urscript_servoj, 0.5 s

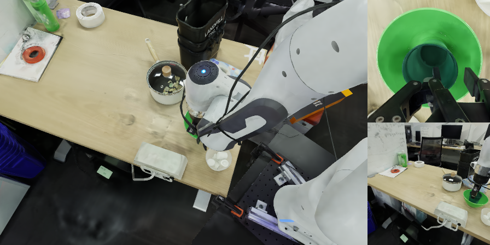R joints 0 3 2 -154 -12 158 0, 419 3 94, 3 -9 -100, -20 98 -9, 38. Camera 212 314 865, 30 -33 -90, -75 -67 -1
servoj([-0.0077, 0.0483, 0.0288, -2.6914, -0.2135, 2.7616, -0.0054])
rq_move(145)

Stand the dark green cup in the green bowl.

servoj([0.0324, -0.2592, 0.0214, -2.6423, -0.0956, 2.3944, -0.1091])
rq_move(146)
